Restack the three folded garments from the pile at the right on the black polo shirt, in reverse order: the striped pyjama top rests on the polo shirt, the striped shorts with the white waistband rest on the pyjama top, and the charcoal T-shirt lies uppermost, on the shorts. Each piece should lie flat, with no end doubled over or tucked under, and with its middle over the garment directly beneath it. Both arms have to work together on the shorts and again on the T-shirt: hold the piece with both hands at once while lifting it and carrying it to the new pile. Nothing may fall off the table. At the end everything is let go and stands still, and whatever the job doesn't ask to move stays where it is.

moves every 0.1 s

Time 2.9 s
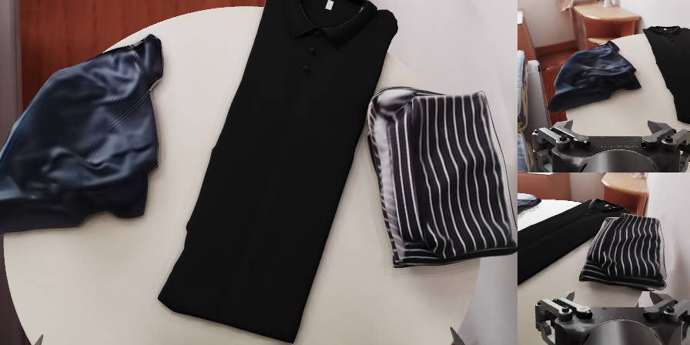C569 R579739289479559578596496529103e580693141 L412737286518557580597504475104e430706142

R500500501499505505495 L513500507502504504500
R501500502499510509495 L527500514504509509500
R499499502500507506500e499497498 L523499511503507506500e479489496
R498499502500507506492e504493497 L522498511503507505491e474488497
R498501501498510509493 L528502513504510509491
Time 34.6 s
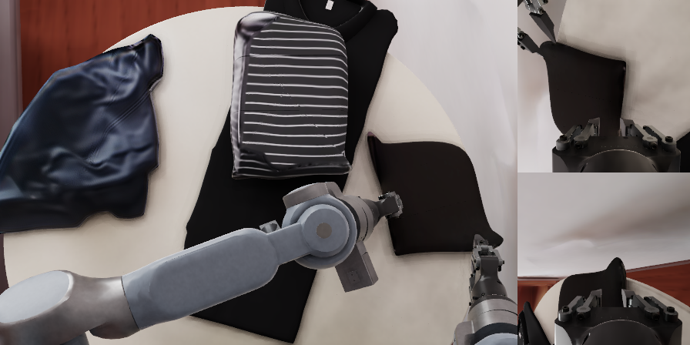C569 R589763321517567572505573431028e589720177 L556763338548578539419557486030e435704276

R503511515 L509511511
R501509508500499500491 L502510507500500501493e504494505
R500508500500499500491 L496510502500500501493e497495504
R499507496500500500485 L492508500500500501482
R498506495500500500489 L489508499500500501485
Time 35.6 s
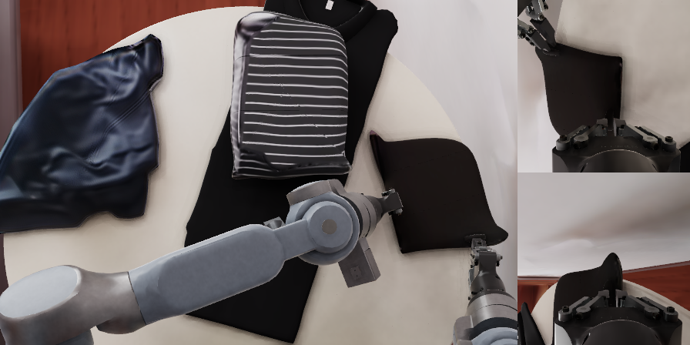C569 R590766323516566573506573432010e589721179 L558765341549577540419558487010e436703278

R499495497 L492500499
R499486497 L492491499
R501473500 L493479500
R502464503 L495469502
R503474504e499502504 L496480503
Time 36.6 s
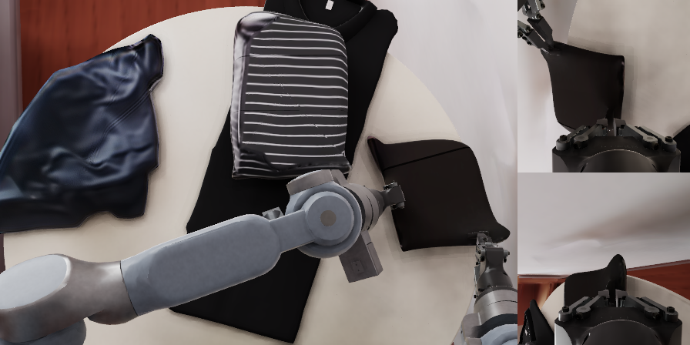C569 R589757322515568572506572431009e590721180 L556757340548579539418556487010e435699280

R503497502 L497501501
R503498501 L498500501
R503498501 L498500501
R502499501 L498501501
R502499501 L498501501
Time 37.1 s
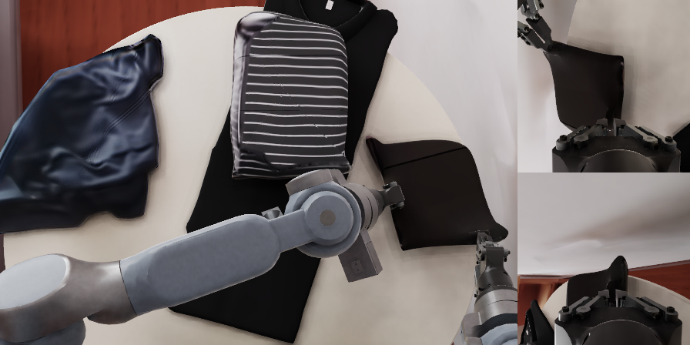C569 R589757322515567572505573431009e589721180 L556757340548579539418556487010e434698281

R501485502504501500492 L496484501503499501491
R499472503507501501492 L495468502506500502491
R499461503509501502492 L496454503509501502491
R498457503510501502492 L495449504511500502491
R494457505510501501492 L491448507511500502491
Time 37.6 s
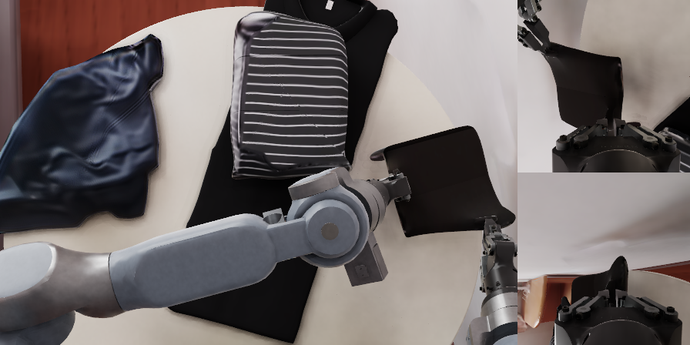C569 R587741324514557581503581442010e588721178 L554738341546574549417555494010e431692283

R490459508510501502492 L487450509510500502491
R483471515508501501492 L480465517507500501491
R478483520504501501492 L475479522505501500492
R474490521502501501492e488516530 L471488524
R474494522e486516531 L471490526
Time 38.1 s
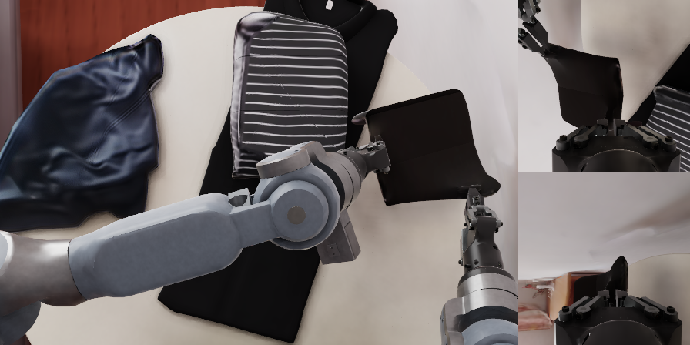C569 R577729333515549586502587450010e584727187 L544725350546570555416555501010e423686285

R473499523 L471494527502500501492
R472500524501501501492 L469498527
R482501515 L479498519
R482503515 L479498519
R477503519 L475499524
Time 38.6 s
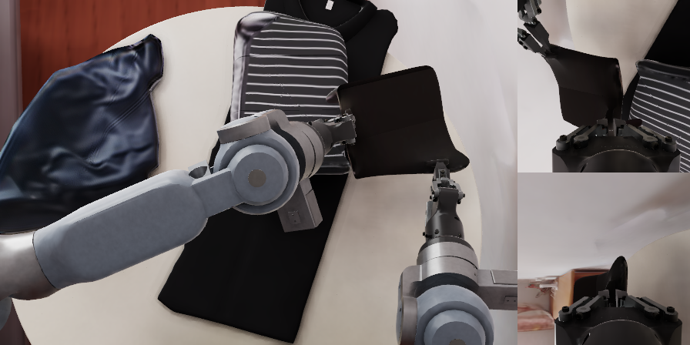C569 R565728343516548586500587451009e578732201 L533724360546569555416554503010e415683284

R471502524 L468500529500499500492
R482502515 L479499520
R481502515499501500492e498501524 L478498520
R476503519e494501530 L474498525501500500492
R470501524 L467499529
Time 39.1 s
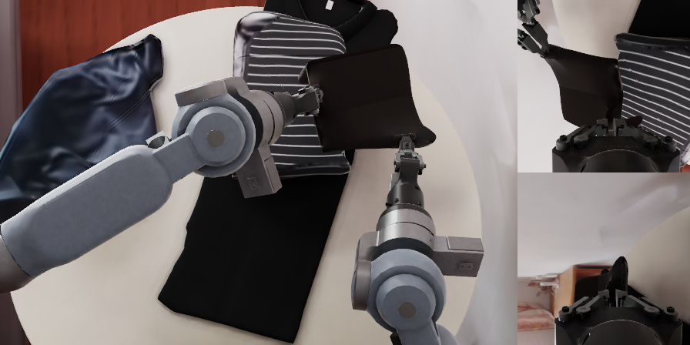C569 R554728353517548586500587451009e573734215 L521724370547569554416554504010e409681282

R480503515 L477499520
R480503515 L478498521
R476503519500501500492 L474498525500500500492
R470503523 L467499529
R480504515e495497521 L477498520
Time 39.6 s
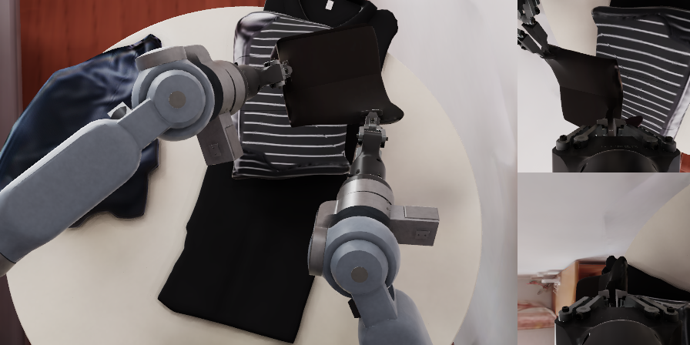C569 R543728363518548586499587451009e565734227 L510725380548570554416554504010e406678281

R480503515e496496522 L477498520
R476503519499501499492 L473498525501500500492
R470503522 L467499529
R481504514 L478499519
R480506512 L477502517500499500492
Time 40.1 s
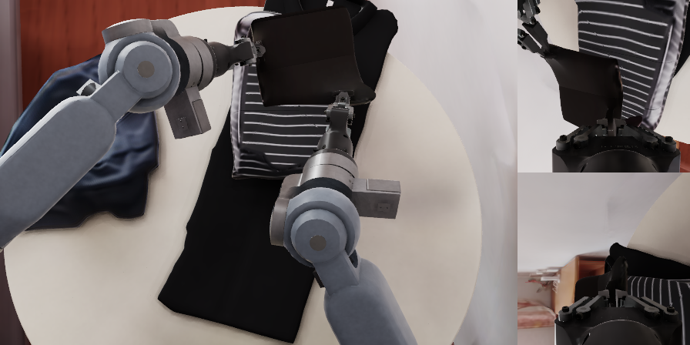C569 R533729372519548585499587451009e559732237 L501725389548569553416554506010e404677281

R474508514499501500492e487494520 L471505520499500500492
R476508512e491494519 L472506518
R491514495497499499492 L487513500498499500492
R499521480495499499492 L496521485497499500492
R501525476493500499492 L498529480494499499492
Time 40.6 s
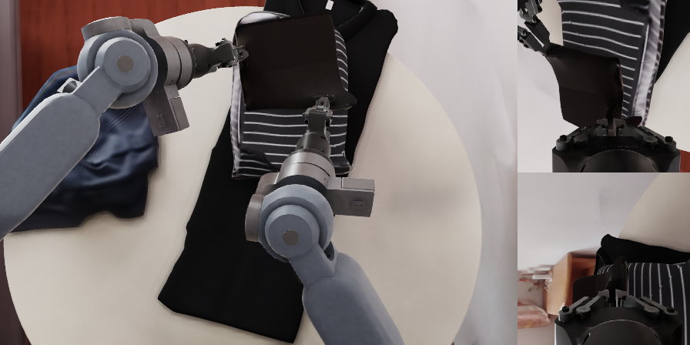C569 R526734372520552583499585448010e557732240 L494730390549571550417555504010e403677280

R502524478493500499492 L499529483493499499492e496501497
R502523483491500499492 L498530486491499500492e501499501
R501523485489499498492 L497531490490499500492
R501518491491499498492 L497527495491499499492
R500517492492500499492 L496528494491499500492
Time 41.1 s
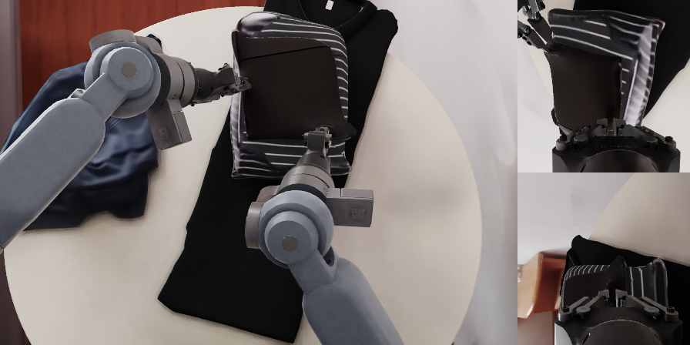C569 R527746363521565573500575434010e558732238 L496745382551577538418557494010e404679280

R500510494495500499514 L494517496495499501514
R500502496498500499512 L493507499498499501511
R497495491499500500516 L491496497499499501515e490487499
R494489487500499500509 L493488493500500500509e486483498
R491484483500498500508 L491480492501501500509
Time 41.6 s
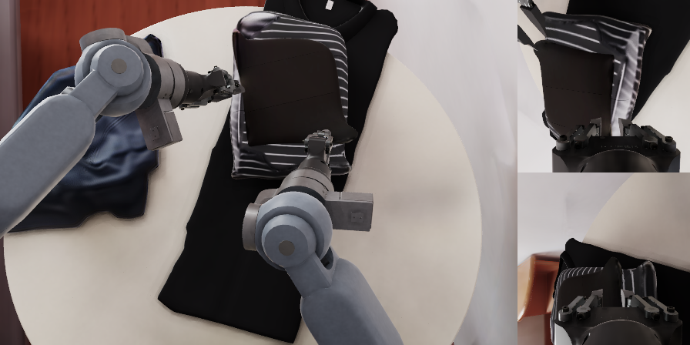C569 R527745359522567571500572431026e557732238 L490745380549579536417555491026e401675280

R490483480500499500505 L491479489500501499505
R500487482e497505486 L487482485
R508494484e500506481 L485485484
R512497486 L487490485
R508496490 L495491489e488488494
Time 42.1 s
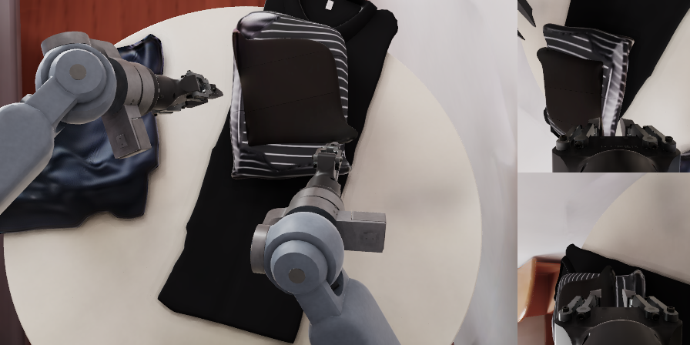C569 R531740351522567571500573431029e558734233 L482738374550579536418556491030e392672274

R506498492 L496493491e490487495
R505499492 L495494492
R504499493 L494496493
R502499494 L497497494
R501499495e499502493 L498497494
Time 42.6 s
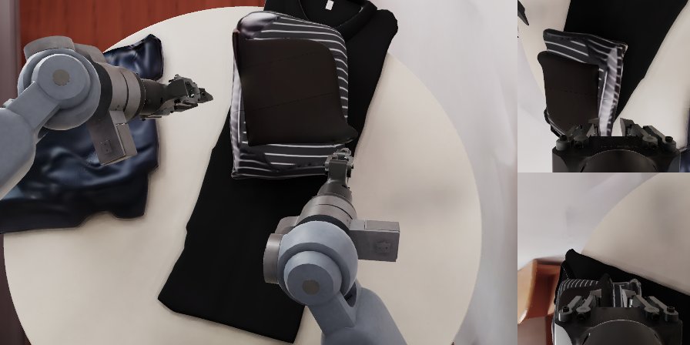C569 R534739348522567571500573432029e561734230 L478736372550579536418556491030e387668272

R501500495e498502493 L499497495
R500500495 L499497495e496490499
R500499496 L499496495e496489499
R501499496 L498497496
R500500497 L501498498
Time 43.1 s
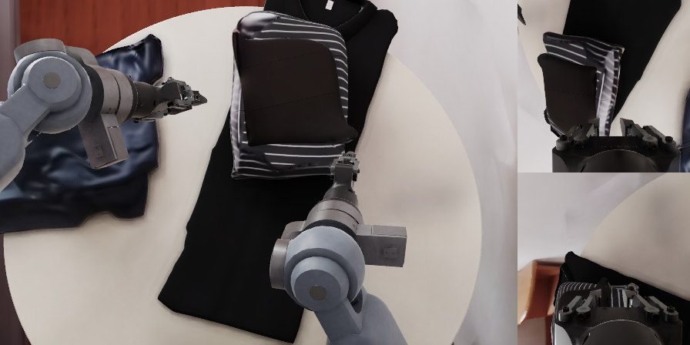C569 R536738347522567571500573432029e561735228 L476734370550579536417556492030e385665270

R498501498 L502500498
R497501499 L503500499
R497501499 L503500499
R498500499 L503500499
L503500499
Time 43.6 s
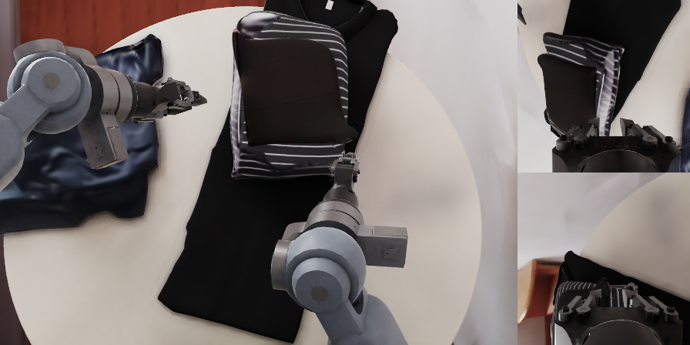C569 R536738346522567571500573431029e561735228 L476734370550579536418556492030e385665270

L502500499
L502500499
hold
hold
hold
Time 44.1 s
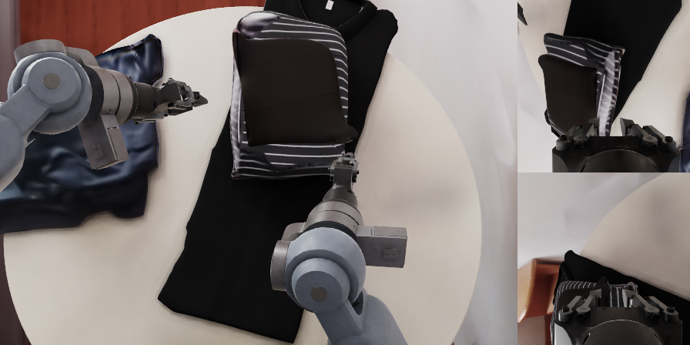C569 R535739346522567571501573431029e561735228 L476734369550579536418556492030e385665270

hold
hold
hold
hold
hold
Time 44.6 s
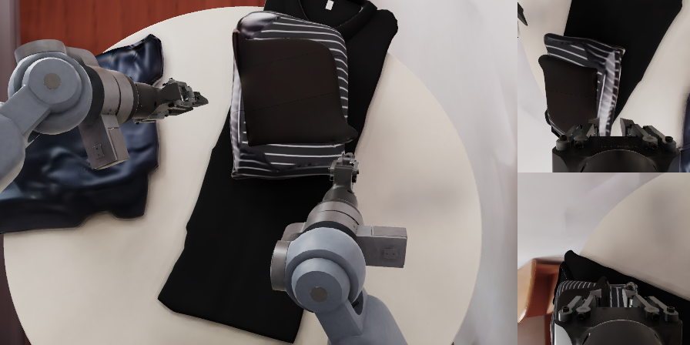C569 R535739346522567571501573431029e561735228 L477734369550579536418556492030e385665270

done
